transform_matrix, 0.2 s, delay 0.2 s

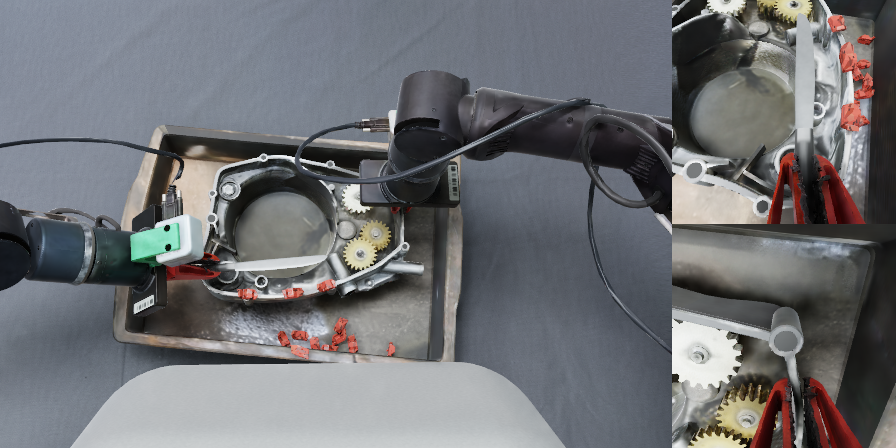R 441 -109 94, 0 0 -100, -2 -100 0, 5. L 369 115 111, 7 -77 -64, -100 -8 -1, 11. Camera 147 7 885, 33 -5 -94, -3 -100 4
right matrix: 1.000 -0.017 -0.001 0.441 -0.017 -1.000 -0.002 -0.109 -0.001 0.002 -1.000 0.094; gripper: 0.005
left matrix: 0.045 -0.997 0.070 0.369 -0.635 -0.083 -0.768 0.115 0.771 -0.010 -0.637 0.111; gripper: 0.011

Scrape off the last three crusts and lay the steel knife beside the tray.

right matrix: 1.000 -0.018 -0.001 0.441 -0.018 -1.000 -0.001 -0.109 -0.001 0.001 -1.000 0.094; gripper: 0.000
left matrix: 0.040 -0.998 0.054 0.364 -0.639 -0.067 -0.766 0.111 0.768 -0.004 -0.640 0.107; gripper: 0.000
